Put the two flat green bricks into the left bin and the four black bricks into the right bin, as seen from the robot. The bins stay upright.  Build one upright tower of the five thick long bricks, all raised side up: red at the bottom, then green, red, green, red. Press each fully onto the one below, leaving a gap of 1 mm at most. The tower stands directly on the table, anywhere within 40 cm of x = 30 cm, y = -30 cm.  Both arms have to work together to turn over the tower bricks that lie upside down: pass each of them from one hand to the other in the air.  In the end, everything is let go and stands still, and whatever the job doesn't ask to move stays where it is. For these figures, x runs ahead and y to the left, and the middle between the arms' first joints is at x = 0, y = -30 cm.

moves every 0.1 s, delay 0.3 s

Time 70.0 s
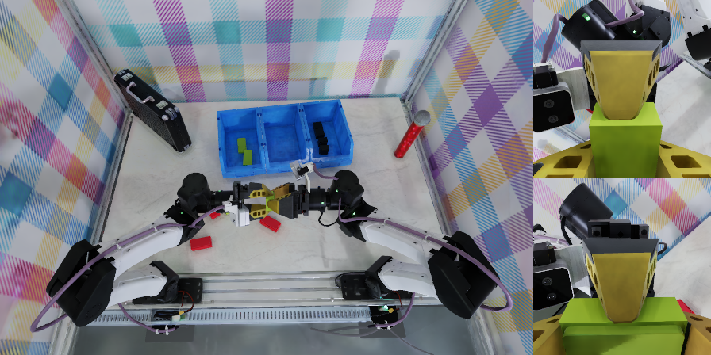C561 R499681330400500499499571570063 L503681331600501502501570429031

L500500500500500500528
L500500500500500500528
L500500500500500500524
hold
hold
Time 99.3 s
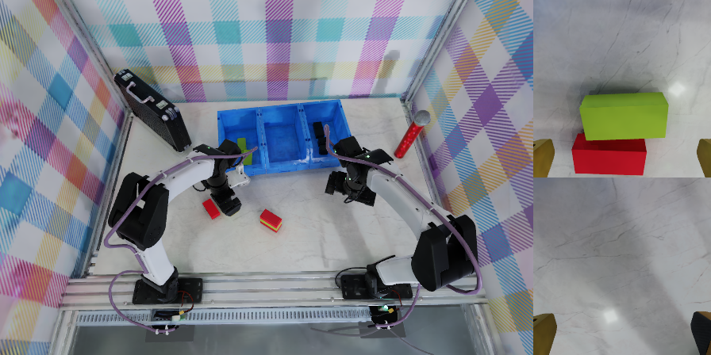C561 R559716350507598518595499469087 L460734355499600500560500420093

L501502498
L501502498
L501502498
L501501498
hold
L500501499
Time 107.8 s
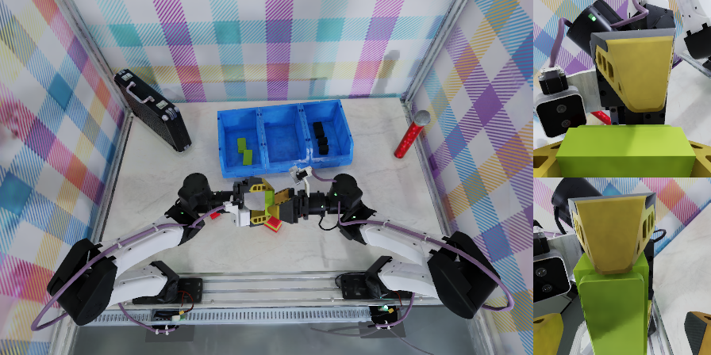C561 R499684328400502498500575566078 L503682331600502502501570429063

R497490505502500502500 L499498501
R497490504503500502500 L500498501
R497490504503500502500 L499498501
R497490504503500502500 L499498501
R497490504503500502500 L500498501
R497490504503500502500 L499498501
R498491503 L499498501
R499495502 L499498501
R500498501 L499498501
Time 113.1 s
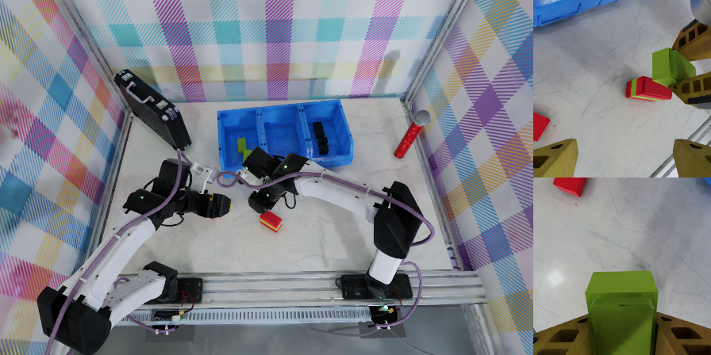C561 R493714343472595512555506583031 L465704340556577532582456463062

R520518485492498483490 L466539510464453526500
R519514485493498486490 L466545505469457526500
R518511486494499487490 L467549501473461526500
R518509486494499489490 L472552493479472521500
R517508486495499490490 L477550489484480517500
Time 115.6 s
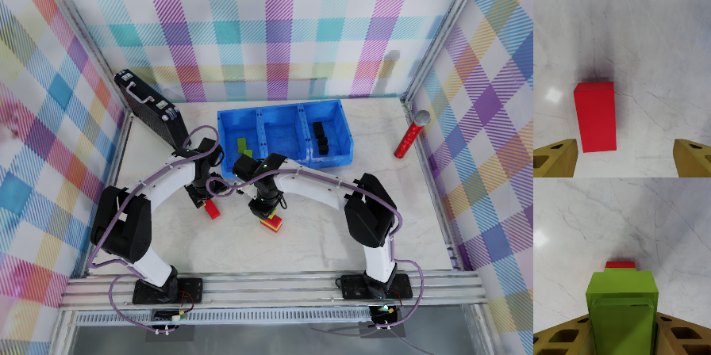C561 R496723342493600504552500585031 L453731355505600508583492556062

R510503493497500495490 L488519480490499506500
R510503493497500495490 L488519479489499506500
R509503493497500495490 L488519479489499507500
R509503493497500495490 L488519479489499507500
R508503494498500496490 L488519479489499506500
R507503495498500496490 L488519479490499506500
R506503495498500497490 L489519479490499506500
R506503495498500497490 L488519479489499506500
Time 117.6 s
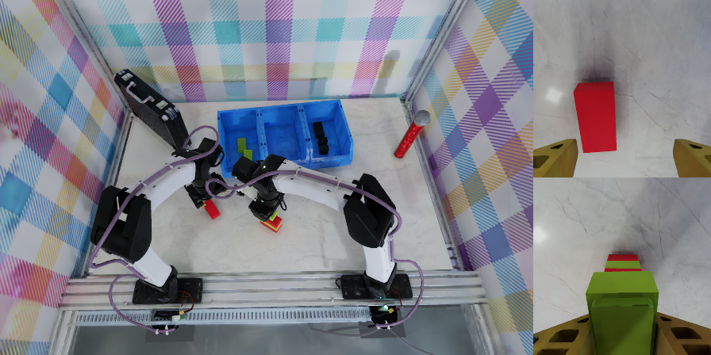C561 R497723340495600503553500585031 L453731355505600508583492556062

R512508491497503495490 L488518479490499506500
R512507492497503495490 L488518480490499506500
R511506492497502495490 L488518480490499506500
R511506492497502495490 L488519479490499506500
R511506492497502495490 L488518479489499506500
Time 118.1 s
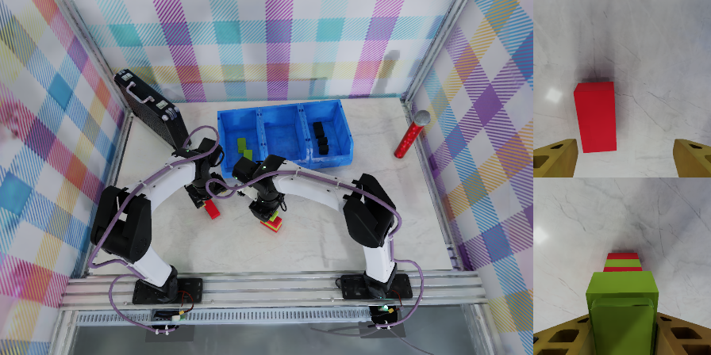C561 R498724340496600502555500584031 L453731355505600508583492556062

R511506492497502495490 L488518479489499507500
R511506492497502495490 L488518479489499506500
R511506492497502496490 L489518480490499506500
R510506493497502496490 L489518480490499506500
R508505495498501497490 L489518480490499506500
R505503497 L488518479490499506500
R505503497 L488518479490499506500
R505502497 L488519479489499507500
R505502497 L488518479489499506500
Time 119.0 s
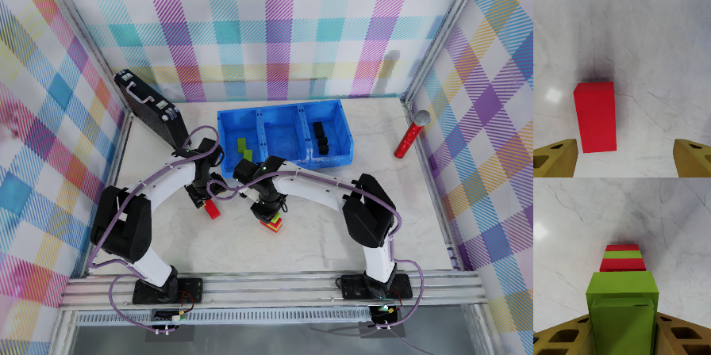C561 R499725339499600500556500583031 L453731355505600508583492556062

R504502497 L488518479489499506500
R504502497 L488518479490499506500
R504502497 L489518479490499506500
R504502497 L489518479490499506500
R504502497 L488518479489499506500
R504502497 L488518479489499507500
R504502498 L488518479489499507500
R502501499 L489518480490499506500
L488518480490499506500
L488518480490499506500
L488518480490499506500
R499500500 L488518479490499506500
R499502501500501499490 L488518479489499506500
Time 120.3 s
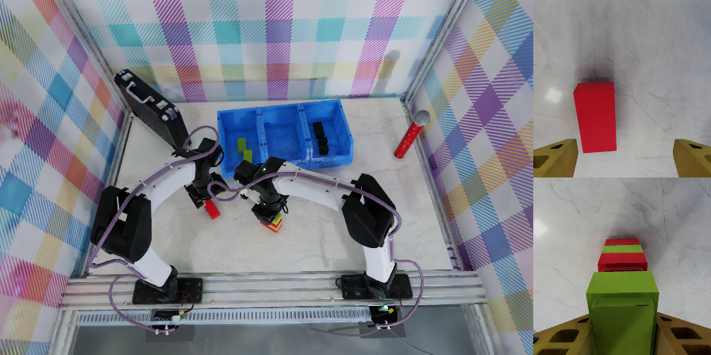C561 R500726338500600500556500583031 L453731355505600508583492556062

R499504501 L488518479489499506500
R499506501499500498490 L489518479489499507500
R500509500 L489518479490499506500
R500510500498500497490 L489518480490499506500
R500512500498500497490 L488518480490499506500
R500514500498500496490 L488518479490499506500
R502518498497500495490 L488518479489499506500
R504522497496500494490 L488518479489499507500
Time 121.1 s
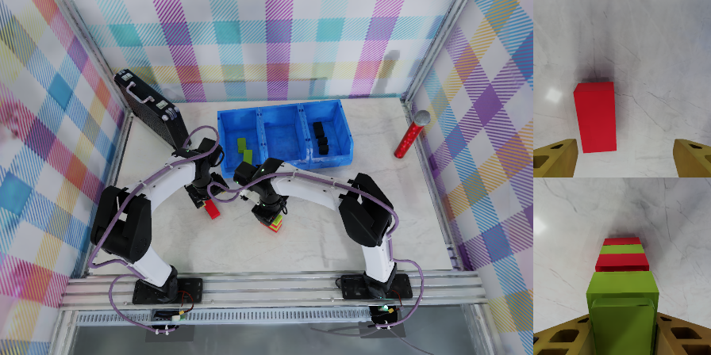C561 R501728338502600498557500582031 L453731355505600508583492556062

R506523496495500493490 L488518479489499506500
R506523496495500493490 L489518479490499506500
R508525495495500493490 L489518480490499506500
R510527494494500492490 L489518480490499506500
R511530493494500491490 L488518479490499506500
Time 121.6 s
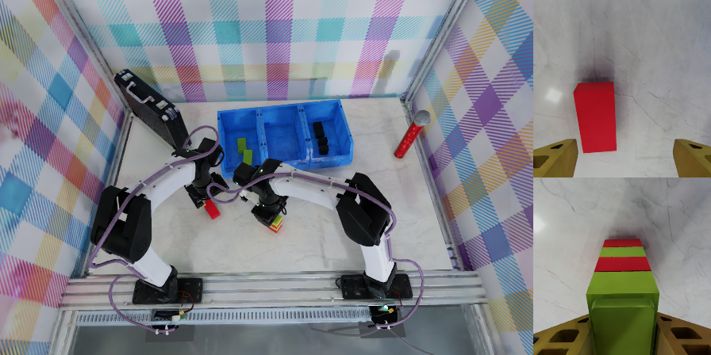C561 R501728338503600498557500582031 L453731355505600508583492556062

R513532492493500490490 L488518479489499506500
R514534491493500489490 L488518479489499507500
R514534491493500489490 L488518479489499506500
R514534491493500490490 L489518479490499506500
R514534491493500490490 L489518480490499506500
R514534491493500490490 L489518480490499506500
R514534491493500490490 L488518479490499506500
R514534491493500490490 L488518479489499506500
R514534491493500490490 L488518479489499506500
R514534491493500490490 L488518479489499506500
R514534491493500490490 L489518479490499506500
R514534491493500490490 L489518480490499506500
R514534491493500490490 L490516482491499506500
R514534491493500490490 L490514484492499505500
R514534491493500490490 L490513484492499505500
R514534491493500490490 L491513484492499505500
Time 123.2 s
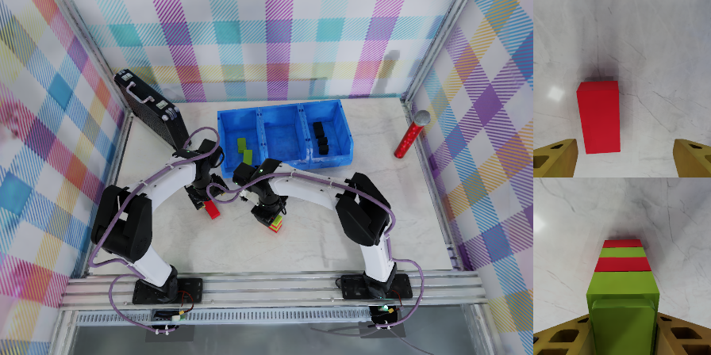C561 R501729338504600498557500582031 L453732354504600506583493556062

R514534491493500490490 L491513484492499505500
R514534491493500490490 L491513484492499505500
R514534491493500490490 L491513484492499505500
R514534491493500490490 L491513484492499505500
R514534491493500490490 L491511485493499505500
R514534491493500490490 L493507488495499504500
R514534491493500490490 L495502492496499502500
R514534491493500490490 L497501494497500502500
R514534491493500490490 L497500494497500501500
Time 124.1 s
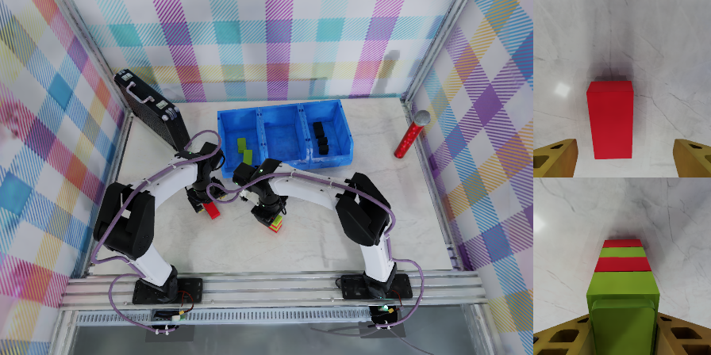C561 R501729338504600498557500582031 L451735351501600502583498556062

R514534491493500490490 L498500494
R514534491493500490490 L497500495
R514534491493500490490 L498500494
R508521495496500494490 L497511495
R502509498499500498490 L495521494
R501506499499500499525 L495528495
R500504500500500500525 L496527501
R500504500500500500522 L499516507503500499460
R498502501 L501507509504500499460
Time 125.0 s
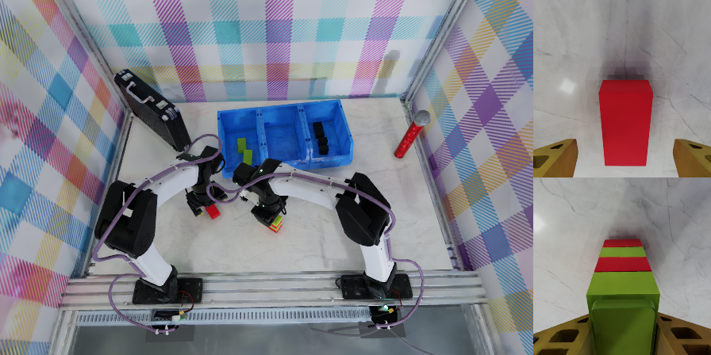C561 R501729338504600498557500582032 L450739349499600498582502557062

R497501502 L501501508504500499460
R498502502 L500501506503500499470
R498501502 L500501506502500499471
R497501502 L500501506502500499471
R497486502502500503500 L500501506
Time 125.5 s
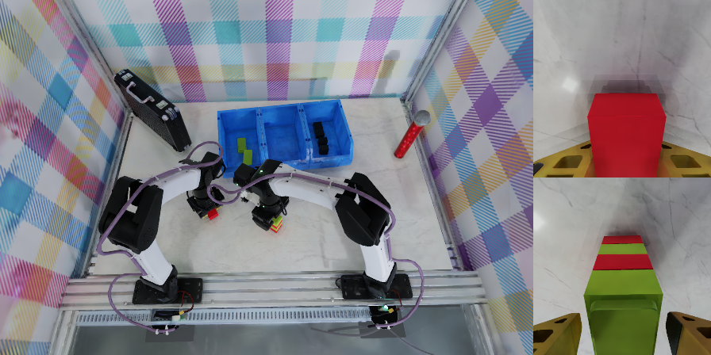C561 R501729337505600497557500582055 L449744348499600497582503557031

R497471502503500505500 L500501506
R497449503505500510500 L500501506
R496426505507500516500 L500501505
R499416511508498532500 L500486503
R504419516507497544500 L500472501502501499490
R510438519508492551500 L509452503508502491490
R505455523511487555500 L518433503513504483490
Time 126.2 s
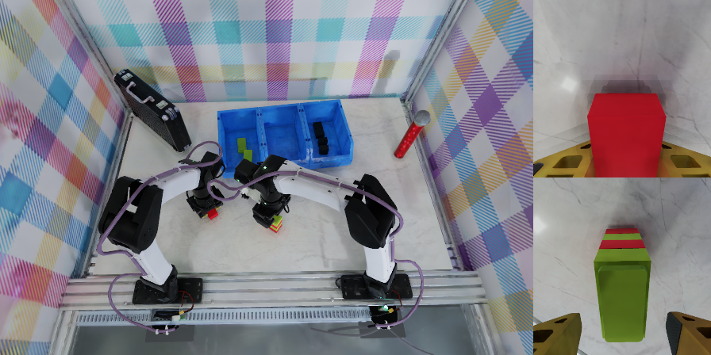C561 R501719337499600500556500583055 L449744348500600497582502557031

R494463524518480557539 L532427504520508472490
R486458526526476558539 L543431505523512464490
R484449529536474557521 L550442504525517460490
R485441529544473556500 L554450505526520459490
R489437528552471551500 L557449508530524458490
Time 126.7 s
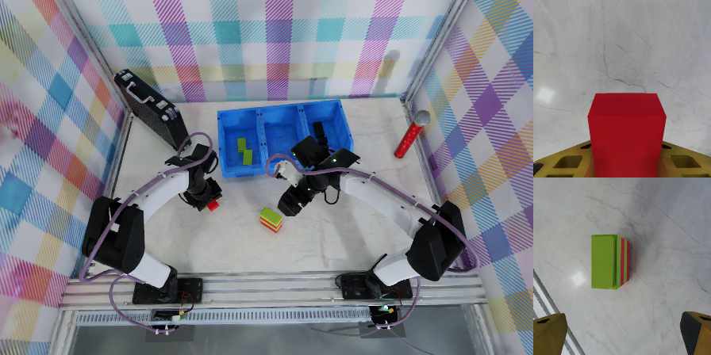C561 R514706342451587504550524583083 L453729351514598513582481554031

R494435526557471547500 L560442513534526458490
R498433523563471542500 L561435515538529458490
R502433519566472537500 L561430515541531459490
R505436516568472530500 L560426513544533461490
R508444513568473524500 L558424510547534463490
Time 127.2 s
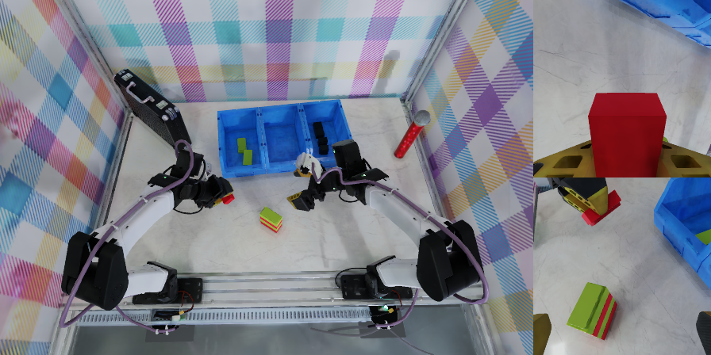C561 R516701352412546514522512597094 L469717352558576530571435527031

R502451507563476518500 L556426507547535466490
R495458502558479514500 L554430502547536469490
R487465496545485509500 L548433496545534474490
R483469495534490507500 L541434493543531477490
R486471494525492505500 L533434493539526481490
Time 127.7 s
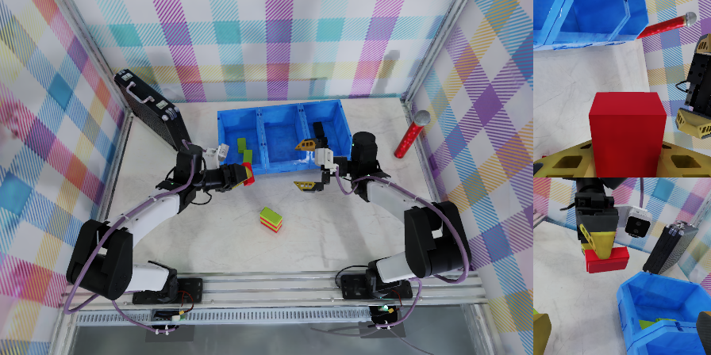C561 R517689361401509508504458591094 L487702361589534530541411478031

R492475497520494504500 L527439492536522483490
R498479501516497503500 L518453489527516488490
R500482501514497503500 L512466487520512492490
R500482501513497503500 L508473487515509494490
R500482501512497503500 L508476489513508495490
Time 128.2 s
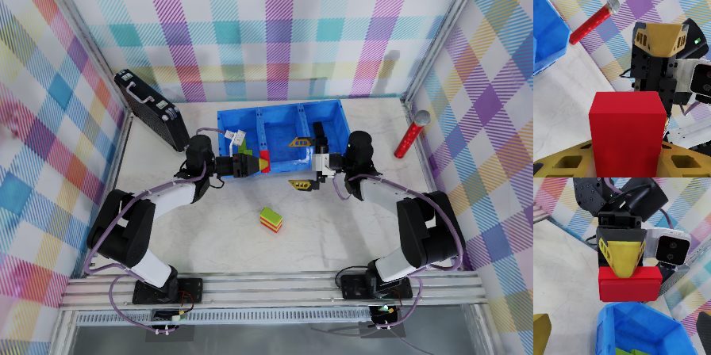C561 R513686360400503501499439579094 L499690364599508512513419443031

R500482501512497503500 L508477490511507495490
R500482501512497503500 L508479491510507496490
R500482501512497503500 L508479491510506496490
R500483501512497503500 L507480491509506496490
R500483501512497503500 L507480491509506496490
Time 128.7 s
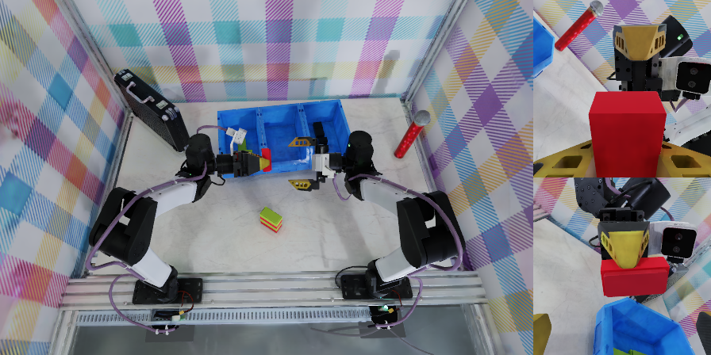C561 R513686360400503501499438579094 L500687363600504508509423437031

R500483501512497503500 L507480491509506497490
R500482501512497503500 L507481491509506497490
R500482500512497503500 L507481491509506497490
R500483500511497503500 L507481491508506497490
R500483500511497503500 L507481491508506497490
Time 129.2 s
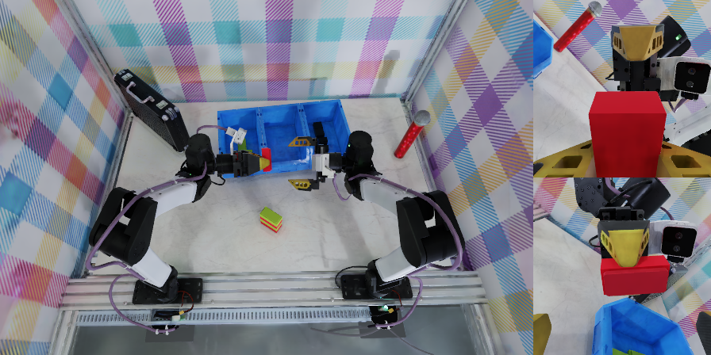C561 R513686361400503501499438578094 L500687363600504508508423436031

R500483500511497503500 L507481491508506497490
R500483500511497503500 L507481491508506497490
R500484500510497502500 L507481491508506497490
R500484500510497502500 L506483493508505497490
R500484500510497502500 L503487495506503497490
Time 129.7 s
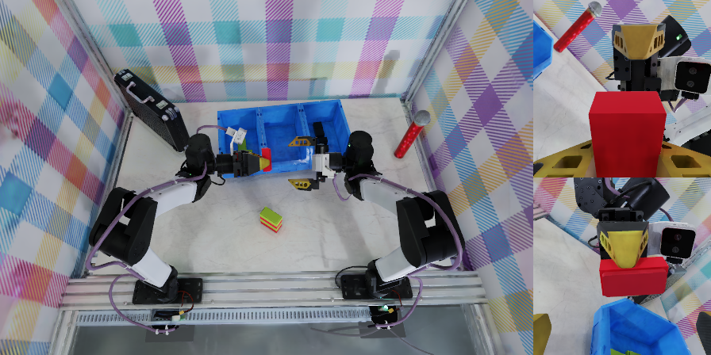C561 R513685361400502501499437578094 L500686363600504508508424436031

R500485500509497502500 L501491497505502498490
R500485500509497502500 L501493498503501499490
R500485500509497502500 L500494499
R500485500509497502500 L500495499
R500485500509497502500 L500495499
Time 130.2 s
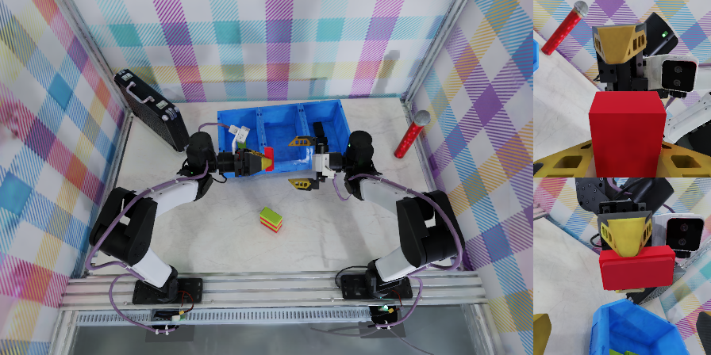C561 R513685361400502501499436577094 L502683361600502504504427432031

R500487500508498502500 L500496499
R501491499507498502500 L500496499
R501494499505499501500 L500496499
R501496499504499501500 L500496499
R501497500503500501500 L500496499
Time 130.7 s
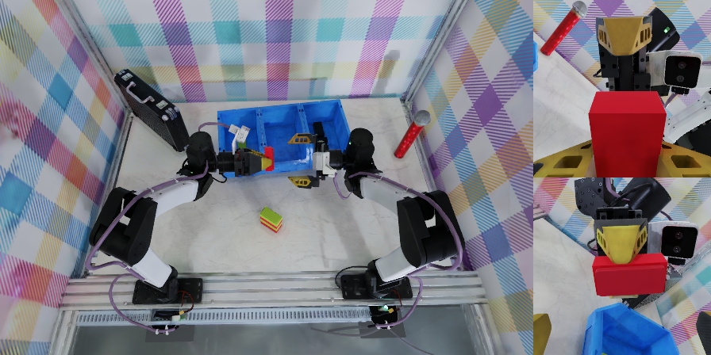C561 R513683361400501500499433574094 L502683361600502503503427431031

R501497500 L500496499
R501497500 L500496499
R501497500 L500496499
R501498500 L500496499
R501498500 L500497499
